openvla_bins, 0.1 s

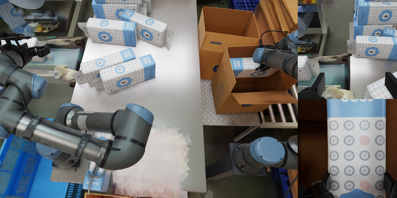R 672 -223 1265, -19 26 95, -3 -97 25, 74. L -478 -231 863, 4 -53 85, 100 4 -2, 88. Camera 1415, -1 -44 -90

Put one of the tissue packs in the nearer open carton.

128 130 132 128 128 128 98 128 128 128 128 128 128 255
